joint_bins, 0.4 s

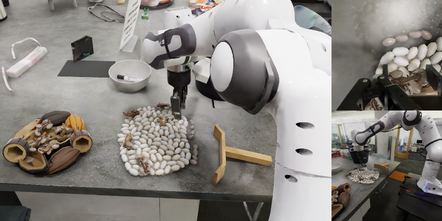R joints 0 35 16 -90 -12 115 -57, 638 140 59, -14 -7 -99, -96 26 12, 61. Camera -124 199 717, 76 -1 -65, 0 -100 1

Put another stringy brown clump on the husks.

129 126 128 134 129 119 128 178
